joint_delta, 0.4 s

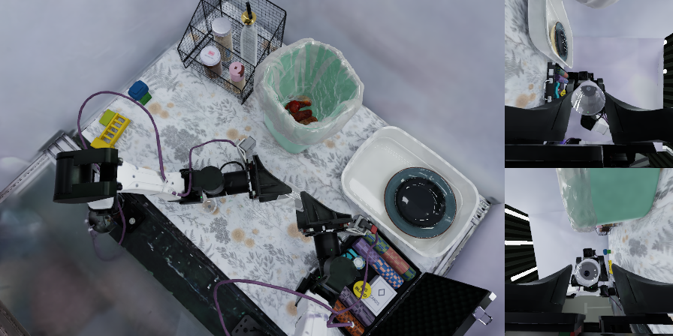R joints 7 91 30 60 -41 92, 354 -121 199, 67 75 -3, -5 1 -100, 84. L joints -45 103 44 59 -4 -91, 340 -67 207, 76 -65 1, 0 1 100, 59. Camera 188 -95 963, 18 16 -97, 66 -75 0

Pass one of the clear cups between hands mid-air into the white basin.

R502487500503505490501 L500500500499500500490
